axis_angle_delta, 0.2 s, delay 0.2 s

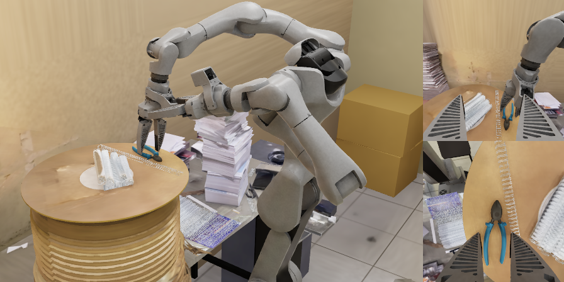R 420 260 432, 11 15 -98, 20 96 17, 61. L 272 337 638, 95 1 -33, 2 -100 2, 119. Camera -740 1489 1255, 53 -73 -43, -81 -59 0

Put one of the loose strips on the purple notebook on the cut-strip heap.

right position: -0.1 -1.8 2.6; rotation: 0.82 0.25 -0.52 5.8; gripper: 6.3
